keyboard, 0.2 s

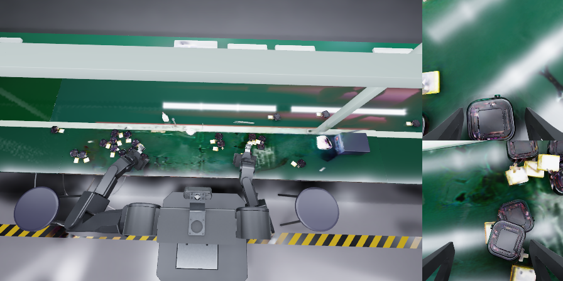R 194 1208 320, 5 81 58, 99 4 -13, 75. L -385 1242 323, 33 83 45, 76 4 -64, 60. Camera 1261, 1 95 33, 100 -1 0

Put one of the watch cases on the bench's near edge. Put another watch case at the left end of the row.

-
